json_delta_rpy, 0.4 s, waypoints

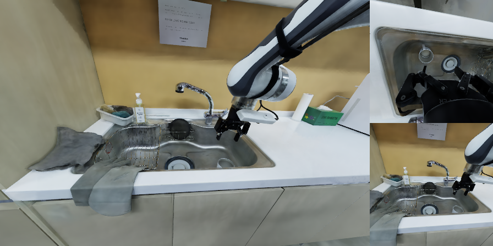R 544 95 357, 2 14 -99, -3 99 14, 88. Camera 125 363 662, 88 -14 -45, -13 -99 6

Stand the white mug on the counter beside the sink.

{"arm": {"position": {"x": 10.5, "y": 5.9, "z": -127.3}, "rotation": {"roll": -8.1, "pitch": 1.2, "yaw": -2.2}}}
